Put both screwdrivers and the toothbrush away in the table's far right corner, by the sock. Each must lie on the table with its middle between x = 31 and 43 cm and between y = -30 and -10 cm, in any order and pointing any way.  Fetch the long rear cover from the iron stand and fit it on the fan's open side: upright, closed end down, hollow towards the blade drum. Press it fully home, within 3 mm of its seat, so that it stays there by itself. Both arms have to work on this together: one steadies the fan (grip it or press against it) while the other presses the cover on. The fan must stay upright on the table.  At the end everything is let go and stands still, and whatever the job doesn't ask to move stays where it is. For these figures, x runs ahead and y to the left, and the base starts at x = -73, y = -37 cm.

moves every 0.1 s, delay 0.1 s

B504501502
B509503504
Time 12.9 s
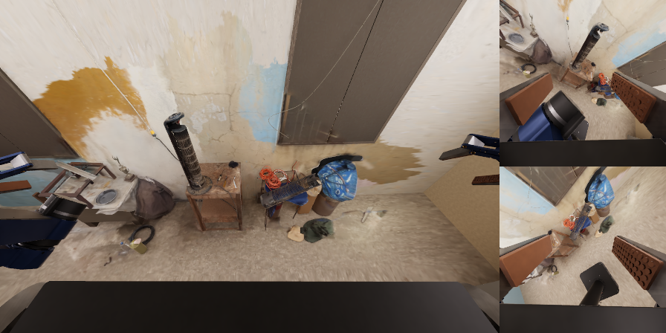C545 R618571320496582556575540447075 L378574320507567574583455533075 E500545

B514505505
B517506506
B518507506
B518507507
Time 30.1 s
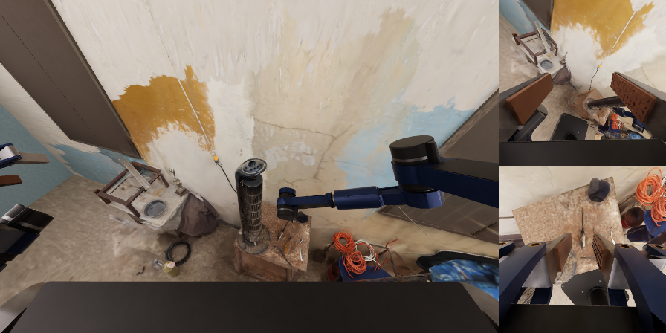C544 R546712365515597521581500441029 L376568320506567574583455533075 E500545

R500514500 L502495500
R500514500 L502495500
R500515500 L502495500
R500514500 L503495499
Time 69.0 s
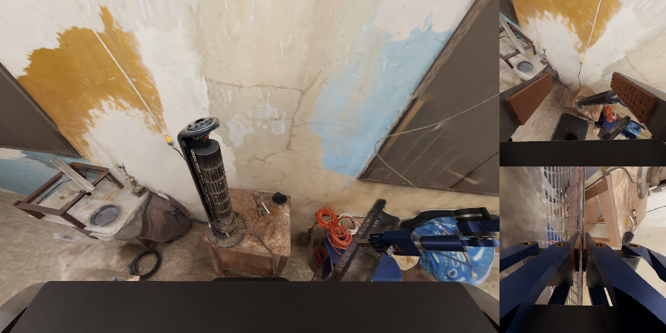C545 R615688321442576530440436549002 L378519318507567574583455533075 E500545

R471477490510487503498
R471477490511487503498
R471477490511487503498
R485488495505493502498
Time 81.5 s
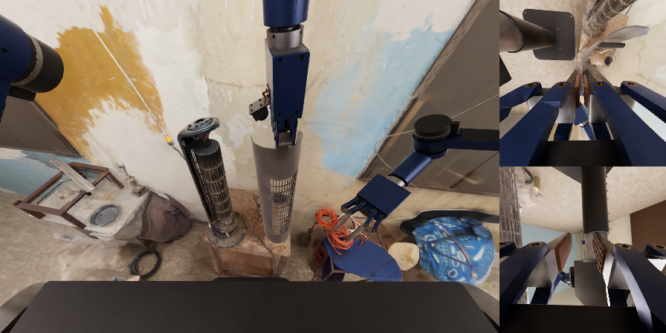C545 R560609295426546450553494415029 L517555315511599506490495599004 E500545

L497505522495468501496
L496505519495469502496
L495506517496471503496
L495506515496473503496
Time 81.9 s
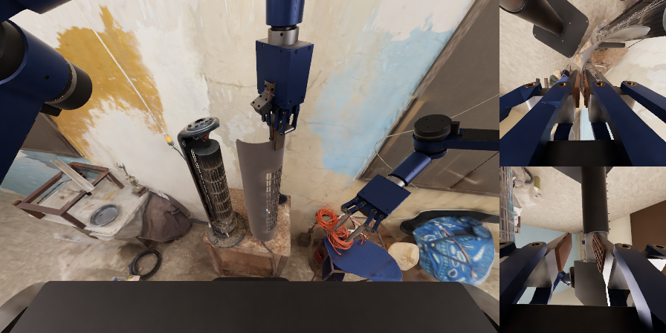C545 R560609295426546451553494415029 L515557324506600503443501582004 E500545

L495506512496475502496
L495506510497478502496
L495505508498482502496
L496505505498486502496
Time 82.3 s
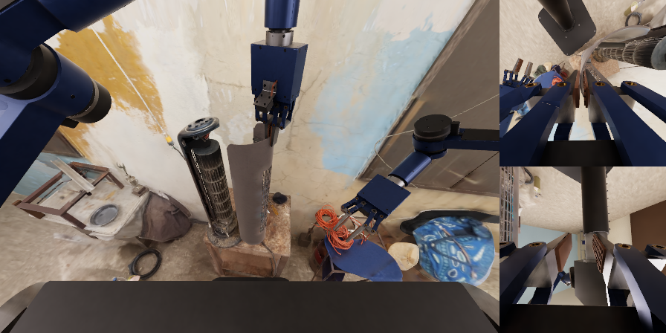C545 R560609295426546451553494415029 L513559329502600500417502556004 E500545

L497504504498490501496
L499502502499494501496
hold
hold
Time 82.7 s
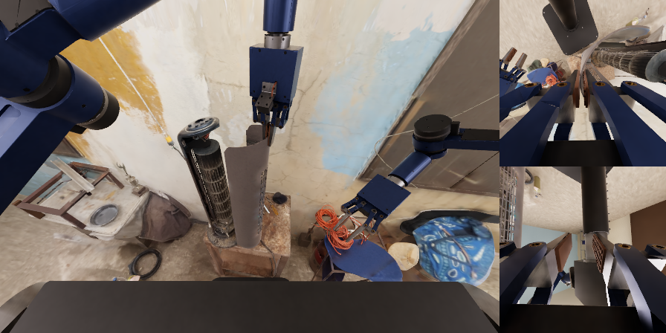C545 R560609295426546451553494415029 L512560331500600498411501545004 E500545

hold
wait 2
L492501505
L475502514501499500496
L462504518
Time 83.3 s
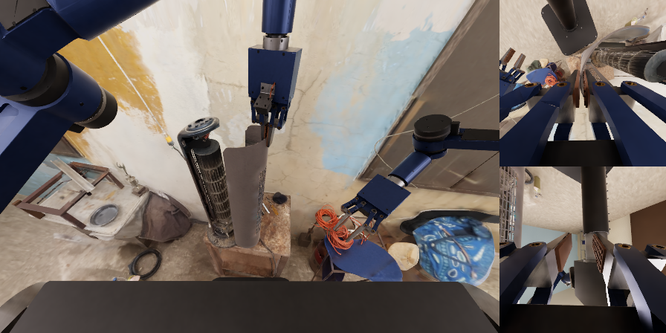C545 R560609295426546451553494415029 L509561332500600498411500545004 E500545

L467503514
L485501506
L497500502
hold
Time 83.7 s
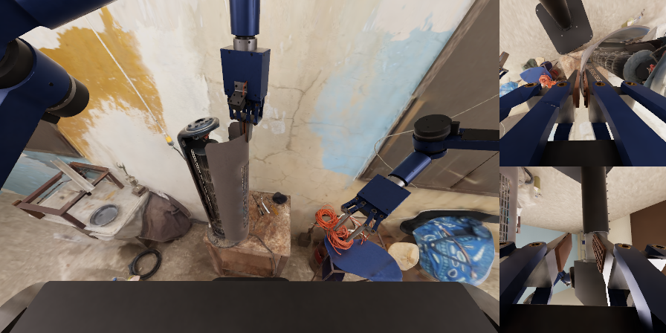C545 R560609295426546451553494415029 L498562337499600499410500543004 E500545

hold
hold
L488502507
L465508518500500499496
L461510519
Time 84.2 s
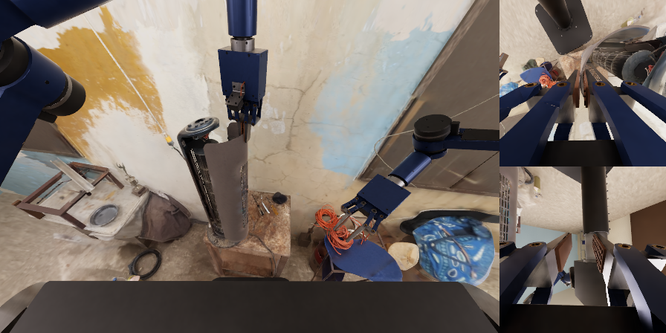C545 R560609295426546451553494415029 L495562339500600499410501544004 E500545

L479504510
L496500502
hold
hold
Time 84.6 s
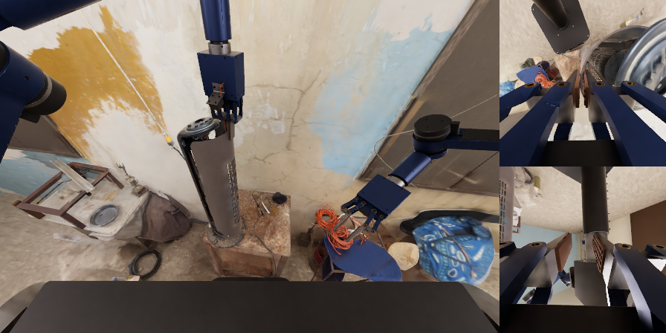C545 R560609295426546450553494415029 L487564343501600498410501543004 E500545

hold
R493500504500501501500
R475499514501504505500
R453499526501507510500
R435500534500510514500
R424503540500513514500
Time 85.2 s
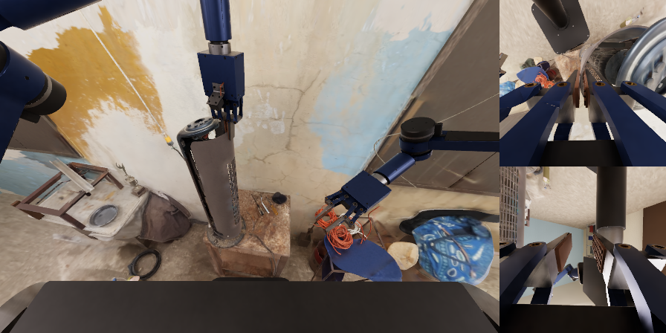C545 R545608304417538458546501411029 L487564343501600498410501543004 E500545

R420508543499515512500
R420514542498517510500
R425521538497517507500
R433526529495515504500
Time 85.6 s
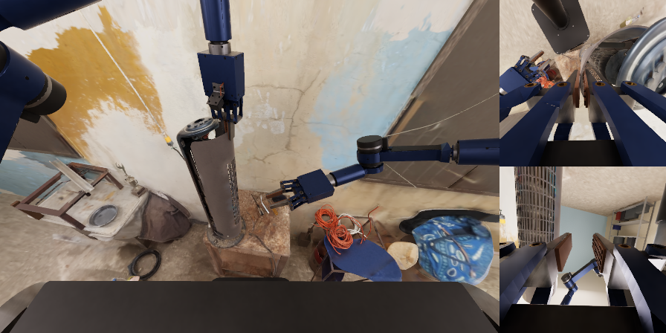C545 R511613325404522482520507402029 L487564343501600498410501543004 E500545

R444528520494513501500
R460524511495509499500
R477514503497505499500
R490505499
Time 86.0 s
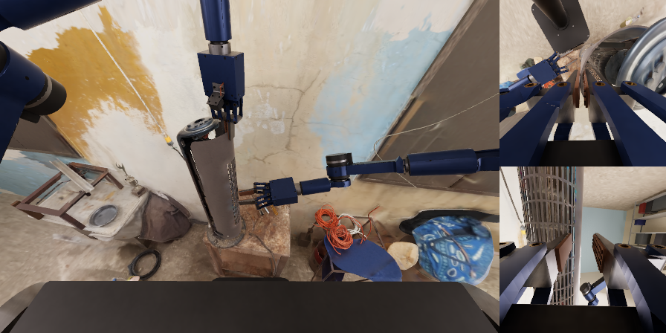C545 R490623334402520497503501400029 L487564343501600498410501543004 E500545

R498501499
hold
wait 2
L500501500500500500514
L500501500500500500510
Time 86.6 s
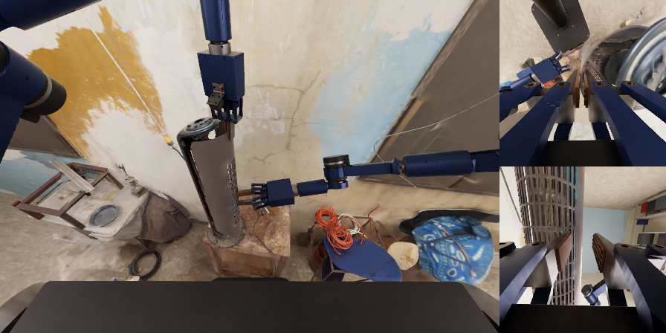C545 R489624334402520498502500400029 L487564343501600498410501543004 E500545

L500489500500499500508
L500478500
L500467500
L501460500
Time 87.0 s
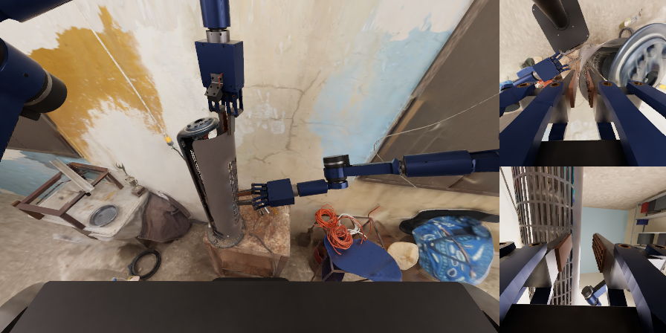C545 R489624334402521498502500400029 L487558343500600498409501542012 E500545

L502476500
L502495500
hold
hold
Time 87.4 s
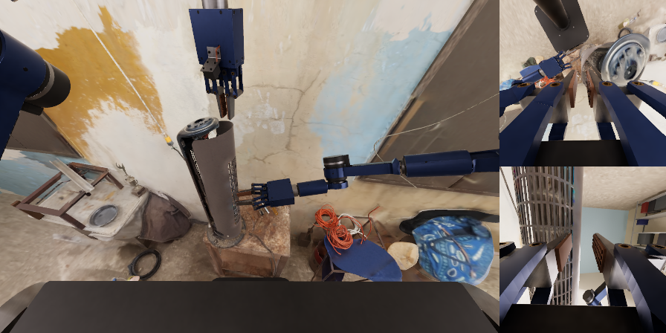C545 R489624334402521498502500400029 L487549343501600499409501542012 E500545

hold
L499499516500497494500
L493494559501486482500
L473488606502473471500
L444486633504466467500
L423490625505466472500
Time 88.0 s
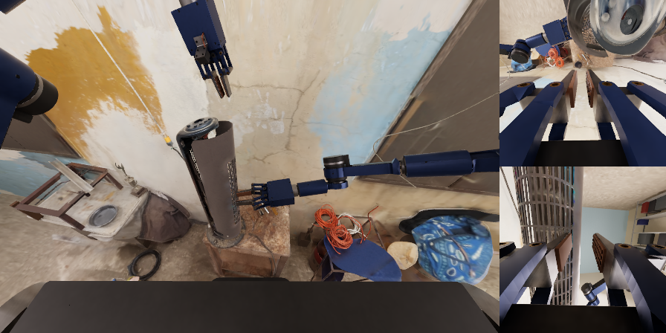C545 R489624334402521498502500400029 L481545375532595506406530518012 E500545

L435495583504476483500
L470499530501490494500
L495501504
L500500500
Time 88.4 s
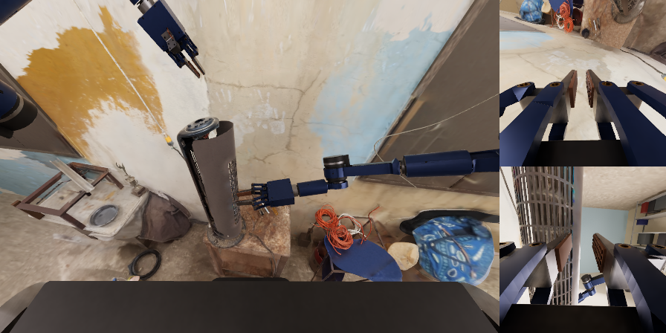C545 R489624334402521498502500400029 L460543405547585522413550494012 E500545

hold
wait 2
L500508500500502500500
L498529498498506500500
L497555492496512498500
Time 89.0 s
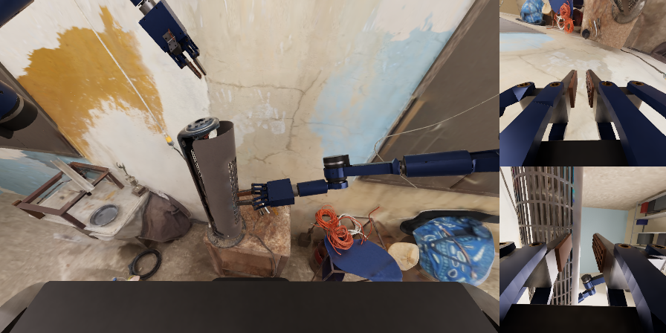C545 R489624334402521498502500400029 L461546404548585520413550496012 E500545

L493575486494515496500
L489589476492516493500
L486595465492517491500
L482596455492516489500
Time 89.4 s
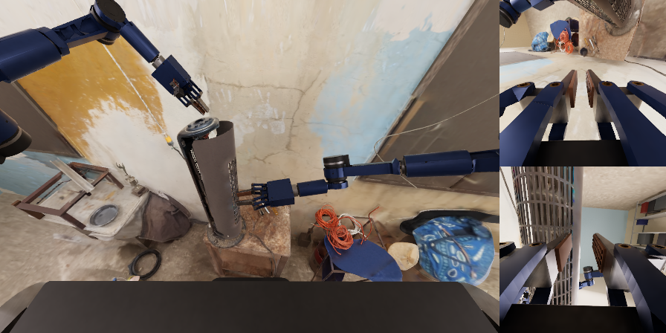C545 R489624334402521498502500400029 L459579396558582500419557513012 E500545

L481588449492512487500
L480577445492508487500
L481563447493506488500
L484549454495503489500
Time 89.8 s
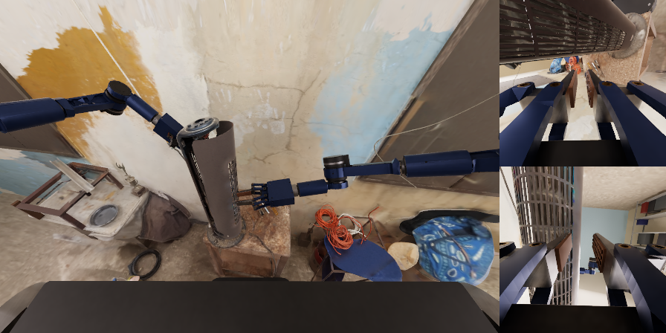C545 R489624334402521498502500400029 L452613374571567480436574520012 E500545

L488533465496501492500
L492519479497500496500
L497508492
L499502498
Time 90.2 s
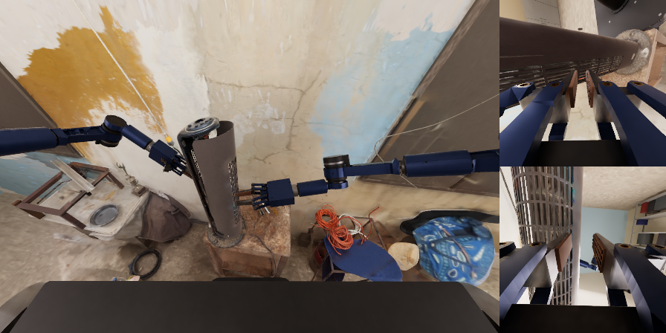C545 R489624334402521498502500400029 L448626361577559475444581517012 E500545

hold
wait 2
L505500498
L516500493
L518500491
